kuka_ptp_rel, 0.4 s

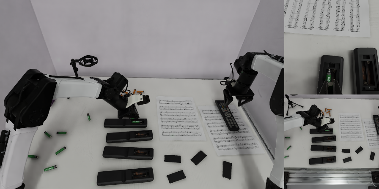R joints -4 127 112 -73 0 -6, 439 -427 93, 4 0 -100, -5 100 0, 62. L joints -37 124 91 -26 27 41, 375 30 68, 9 -62 -78, -99 -9 -4, 9. Camera -176 7 670, 76 0 -65, 1 -100 2

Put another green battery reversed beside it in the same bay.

L: PTP_REL {A1 -0.15, A2 3.44, A3 3.14, A4 -0.91, A5 1.53, A6 1.40}
L: GRIP(0.0)
